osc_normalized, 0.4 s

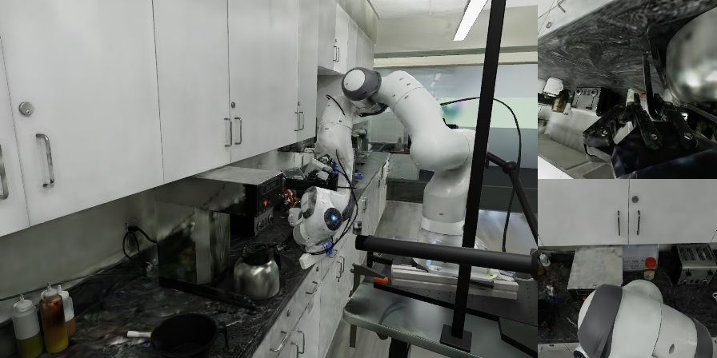R 545 -8 143, 74 -33 -59, 30 94 -15, 29. Camera -89 1089 699, 52 -83 -22, -85 -53 0

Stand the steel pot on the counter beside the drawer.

[0.049, -0.021, -0.043, 0.002, 0.004, -0.009, 0.35]
